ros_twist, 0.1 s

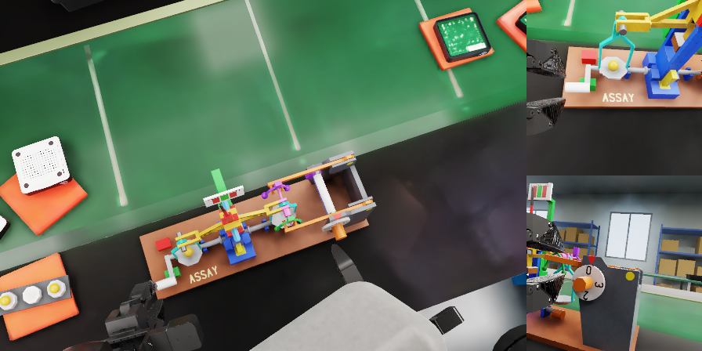R 262 -140 139, 99 17 -1, 2 -13 -99, 27. L 302 200 76, 45 -25 -86, -89 -1 -46, 26. Camera 153 38 1142, 28 -9 -96, -32 -95 0

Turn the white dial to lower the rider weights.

right_twist: {linear: {x: 0.001, y: -0.020, z: -0.152}, angular: {x: -0.98, y: 0.17, z: -0.08}}
right_gripper: {position: 0.028}
left_twist: {linear: {x: 0.000, y: 0.000, z: 0.000}, angular: {x: 0.00, y: 0.00, z: 0.00}}
left_gripper: {position: 0.026}
